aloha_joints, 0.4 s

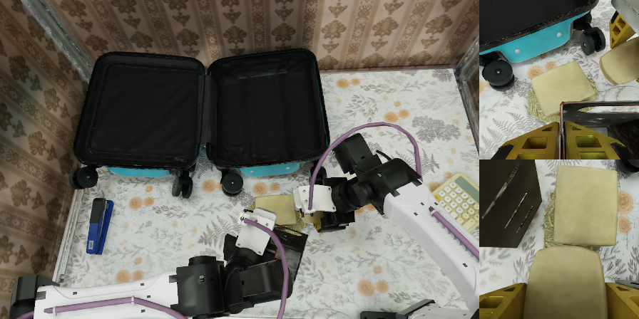R joints 25 85 66 -56 -27 -70, 236 -99 141, -2 49 -87, 98 16 7, 51. L joints -82 77 62 -45 -42 -49, 171 21 201, 72 -24 -65, -31 -95 1, 2. Camera 14 -12 898, 41 11 -90, 5 -99 -10
[-1.432, 1.339, 1.081, -0.784, -0.736, -0.856, 0.02, 0.439, 1.489, 1.146, -0.982, -0.470, -1.228, 0.55]

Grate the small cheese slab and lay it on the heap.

[-1.432, 1.339, 1.081, -0.784, -0.736, -0.856, 0.00, 0.530, 1.740, 1.279, -0.774, -0.713, -1.125, 0.54]
